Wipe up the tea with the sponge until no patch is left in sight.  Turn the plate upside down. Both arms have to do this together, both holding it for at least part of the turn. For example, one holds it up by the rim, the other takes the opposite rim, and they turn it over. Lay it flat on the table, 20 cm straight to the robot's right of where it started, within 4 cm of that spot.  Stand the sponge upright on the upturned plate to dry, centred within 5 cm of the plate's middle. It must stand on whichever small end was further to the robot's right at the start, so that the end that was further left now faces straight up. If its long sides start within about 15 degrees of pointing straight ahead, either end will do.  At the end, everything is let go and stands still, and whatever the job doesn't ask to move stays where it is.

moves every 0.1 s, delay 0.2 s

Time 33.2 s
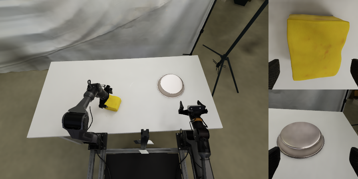C562 R582706343503535594600493500099 L447736359517598510527485595099

L508522511
L509523510499502500500
L508523507497502500500
L506523503492503502500
L506522501489503503500
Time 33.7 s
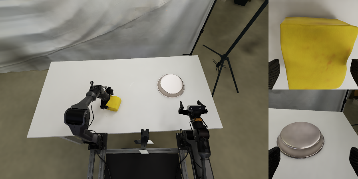C562 R582706343503535594600493500099 L448743360516598510528486595099

L505520499489503504500
L503516497490502504500
L502511497493501502500
L502506499496501501500
L502504500
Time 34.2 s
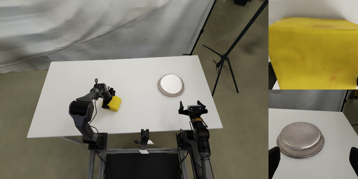C562 R582706343503535594600493500099 L449750360513599498530498595099

L502503500
L502503500
L502503501
L502502500
hold
hold
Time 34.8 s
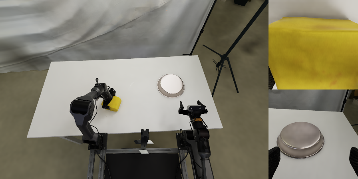C562 R582706343503535594600493500099 L450751360513599495531500595099

hold
hold
L500500501500500500460
L500500500500500500460
L500500500500500500460
L500500500500500500460
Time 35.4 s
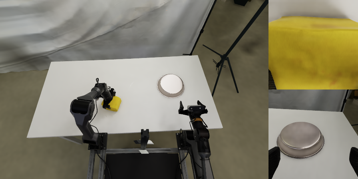C562 R582706343503535594600493500099 L450751360513599495531501595088

L500500500500500500460
L500494501
L500487501
L505477510505504500490
L510469520510509500490
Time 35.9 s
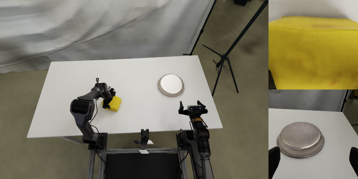C562 R582706343503535594600493500099 L450751360513599495531501595088

L522468538519517500490
L531470551525523499490
L542473559531528500490
L548474565534530500490
L555475563534531501490
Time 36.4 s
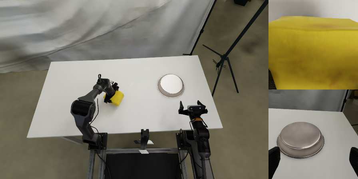C562 R582706343503535594600493500099 L457741371512599509548486587088

L559474561534532501490
L565472555534531502490
L569470551535531502490
L573469545535530503490
L575468540535530503490
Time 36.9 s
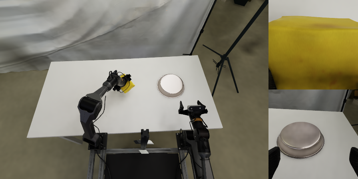C562 R582706343503535594600493500099 L479734395522588543578458546088

L578469532535528503490
L581469526535528502490
L583471518535527502490
L584473512536526502490
L585476503536525501490
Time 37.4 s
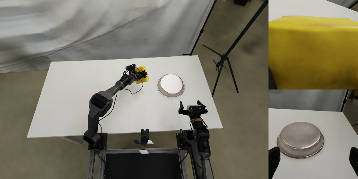C562 R582706343503535594600493500099 L513726410542564565589456486088

L585478496536524501490
L584482487535523500490
L582485480535522499490
L576489474534520498490
L571493470532519497490
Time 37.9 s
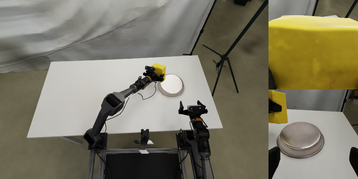C562 R582706343503535594600493500099 L544724410561540568579475444088

L554497473527514497490
L540499478521511497490
L521500488514506497490
L510500497509502496490
L502500502506500496490
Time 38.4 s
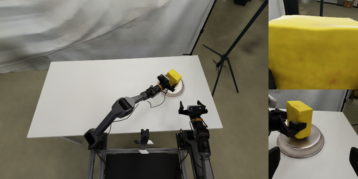C562 R582706343503535594600493500099 L571731398577520561562498422088

L501499504505500496490
L500497504503499496490
L499498504502499497490
L498497504502499497490
L498497504502499498490
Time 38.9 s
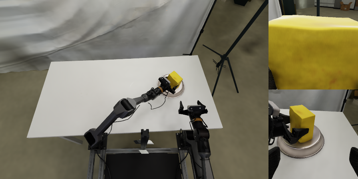C562 R582706343503535594600493500099 L571734398578517561561501421088

L498496503
L498496503
L498496504
L498496504
L498496503
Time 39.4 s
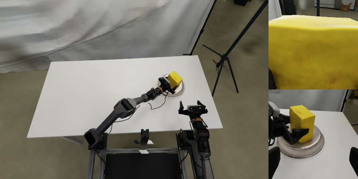C562 R582706343503535594600493500099 L571734398578516561561501421088

L499496502
L500497501
L500497501
L500498501
L500498501
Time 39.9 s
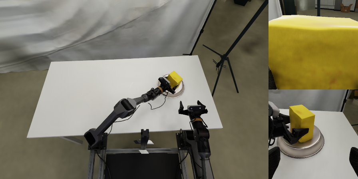C562 R582706343503535594600493500099 L571734398578515561562501421088

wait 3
L500499500500500499514
L500499500500500500512
L500499500500500500510
hold
hold
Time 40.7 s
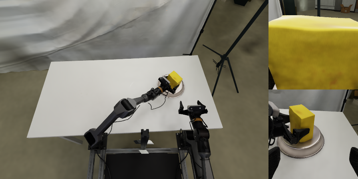C562 R582706343503535594600493500099 L571733398578515561562501421098

hold
L497499498
L494499496
L487498491
L482494487
L475487482
L471483479
L466478475
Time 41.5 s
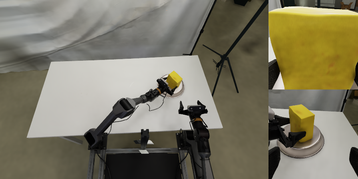C562 R582706343503535594600493500099 L567735395577517561562501421098

L462474473
L467476477
L474479482
L486487490
L493493495
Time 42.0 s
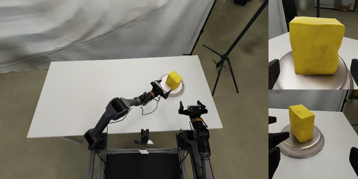C562 R582706343503535594600493500099 L553727384578515561562501421098

L497496498
L498496499
L498496499
L498496499
L499498500
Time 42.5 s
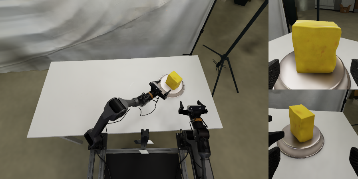C562 R582706343503535594600493500099 L552725383578515561562501421098

hold
hold
hold
hold
hold
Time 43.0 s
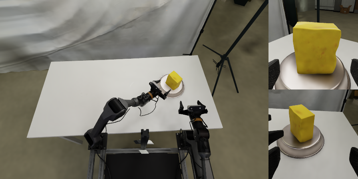C562 R582706343503535594600493500099 L552725383578514561562501421098

hold
hold
hold
hold
hold
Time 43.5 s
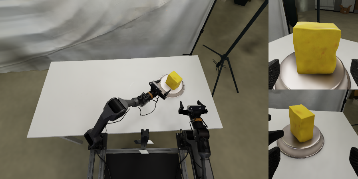C562 R582706343503535594600493500099 L552725383578514561562501421098

hold
hold
hold
hold
hold
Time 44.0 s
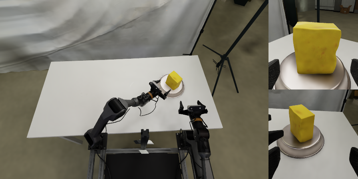C562 R582706343503535594600493500099 L552725383578514561562501421098

done
